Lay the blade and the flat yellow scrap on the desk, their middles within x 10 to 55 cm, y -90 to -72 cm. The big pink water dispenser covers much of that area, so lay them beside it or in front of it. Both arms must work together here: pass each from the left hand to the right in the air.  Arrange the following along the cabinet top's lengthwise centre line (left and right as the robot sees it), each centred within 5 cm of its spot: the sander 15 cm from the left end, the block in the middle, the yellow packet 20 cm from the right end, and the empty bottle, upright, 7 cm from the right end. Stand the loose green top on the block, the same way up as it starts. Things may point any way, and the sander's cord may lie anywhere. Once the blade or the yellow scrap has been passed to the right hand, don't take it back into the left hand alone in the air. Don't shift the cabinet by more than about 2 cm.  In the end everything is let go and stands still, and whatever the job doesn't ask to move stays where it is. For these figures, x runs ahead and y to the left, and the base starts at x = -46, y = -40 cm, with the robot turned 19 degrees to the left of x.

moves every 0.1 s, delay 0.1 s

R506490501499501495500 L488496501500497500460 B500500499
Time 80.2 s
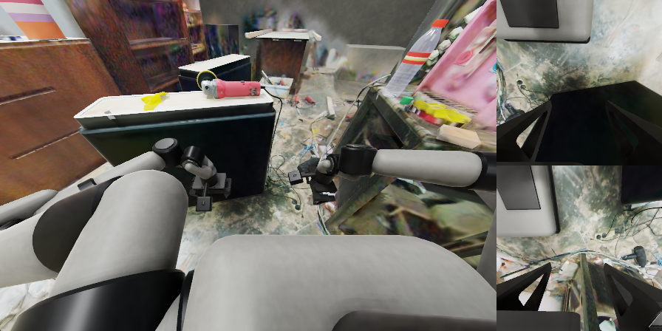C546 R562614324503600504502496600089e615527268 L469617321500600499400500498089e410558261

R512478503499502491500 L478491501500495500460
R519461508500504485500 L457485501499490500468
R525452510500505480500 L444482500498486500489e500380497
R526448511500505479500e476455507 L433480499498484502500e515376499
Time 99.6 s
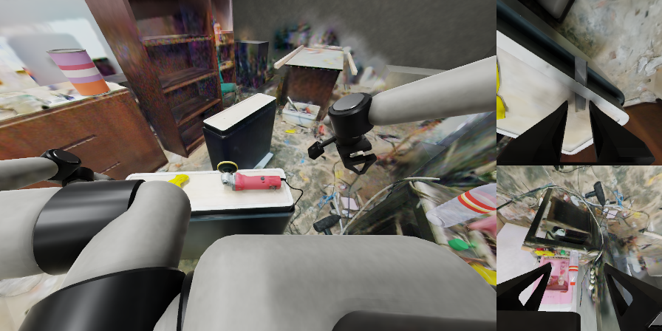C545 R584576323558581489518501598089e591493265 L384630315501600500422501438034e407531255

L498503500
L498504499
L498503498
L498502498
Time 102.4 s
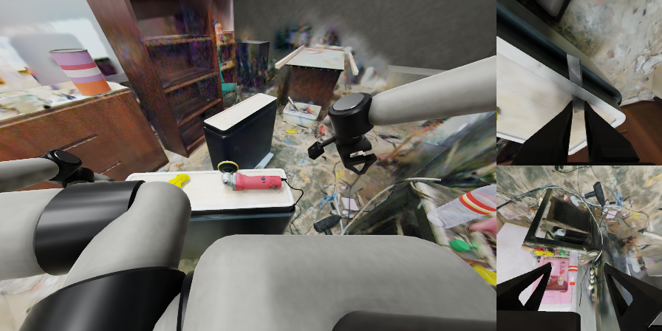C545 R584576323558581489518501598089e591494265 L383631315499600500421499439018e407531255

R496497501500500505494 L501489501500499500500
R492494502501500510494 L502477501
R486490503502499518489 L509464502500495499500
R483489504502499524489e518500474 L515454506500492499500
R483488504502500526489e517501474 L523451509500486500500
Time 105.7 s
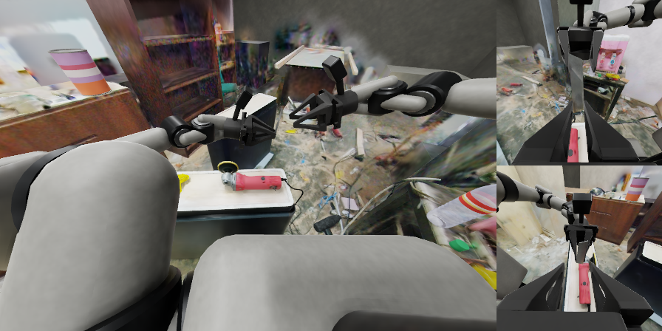C545 R529546333407536498498501600044e611508253 L520557334599513499499498400017e412545267

R501498501 L500496500
R501498501 L500498500
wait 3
R491498502
R484497503
R484497502
R486498500
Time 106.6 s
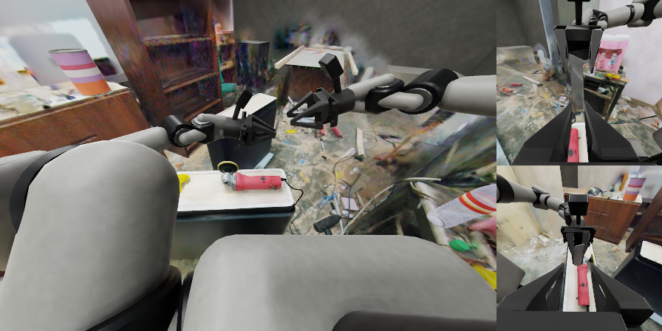C545 R528545335407536500500501600044e611508254 L520557334599513499499498400017e412544267

R487498500
R487498499
R488498499
R490498499
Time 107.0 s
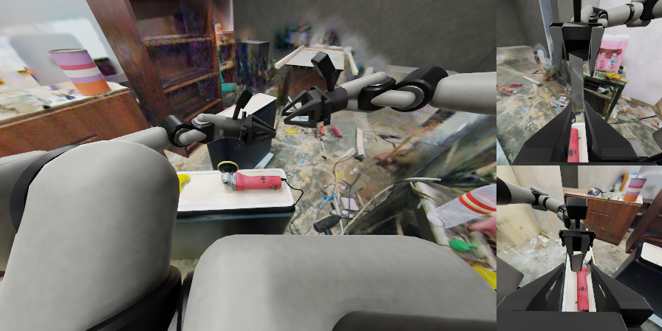C545 R523545335407536500500501600044e610508257 L520557334599513499499498400017e412544267

R490498499
R490498499
R490499498
R492499498
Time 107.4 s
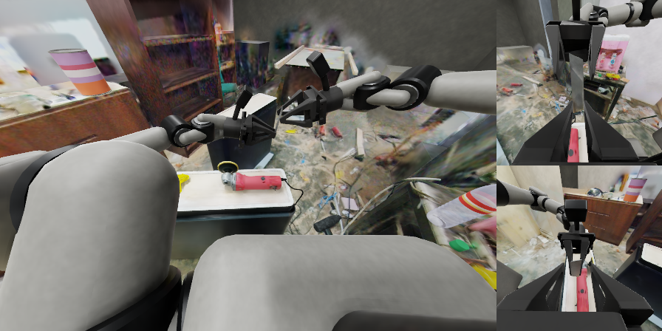C545 R520544336407536500500501600044e609508258 L520557334599513499499498400017e412544267

R495498498
R496499498
R497499498500500500494
R497499498500500500494
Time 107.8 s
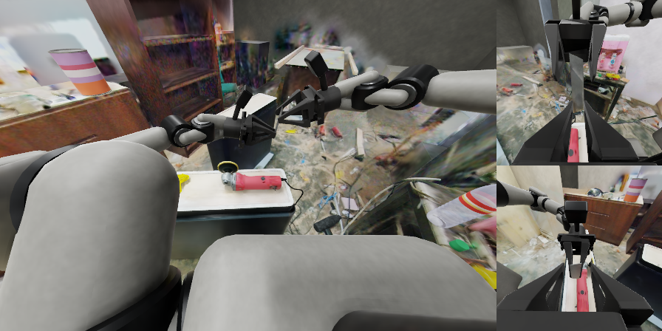C545 R519544336407536500500501600042e609508259 L520557334599513499499498400017e412544267

R498499498500499500489
R499500499500499500489
R499500499500500500489
R499500500500500500489
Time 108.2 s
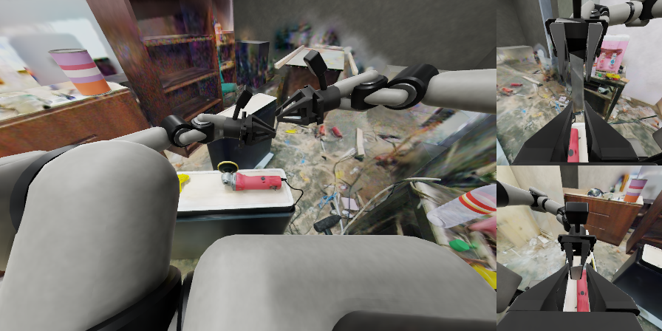C545 R519544335407536500500501600027e609508259 L520557334599513499499498400017e412544267

R500500500500500500489
R500500500500500500489
R500500500500500500492
R500499500500500500494
